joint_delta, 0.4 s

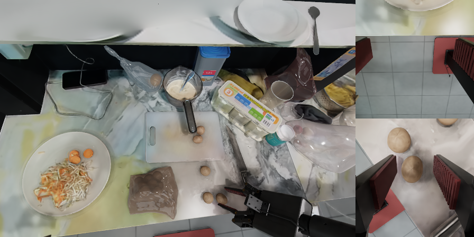R joints -35 61 39 -107 52 78 30, 405 -35 51, 25 35 -90, 82 -57 0, 45. L joints 50 72 -95 -113 -48 143 -49, 370 463 143, 0 1 -100, -2 -100 -1, 86. Camera 433 176 618, 40 -14 -91, -10 -99 11

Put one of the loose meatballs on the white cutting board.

R494506474521487470500494
